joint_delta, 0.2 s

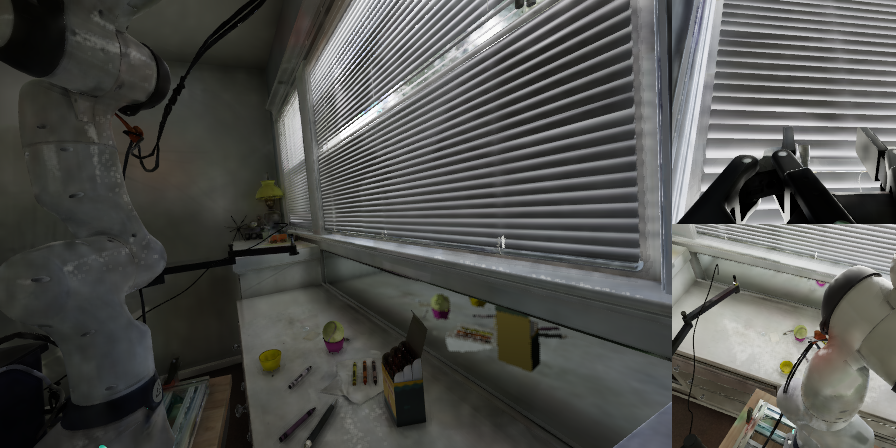R joints -12 -5 -19 -77 31 105 -44, 582 -211 716, 69 19 -70, -25 97 2, 50. Camera 267 -531 415, 25 97 -6, 96 -26 -9

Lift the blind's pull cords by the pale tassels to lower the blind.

R501485504468483508489499
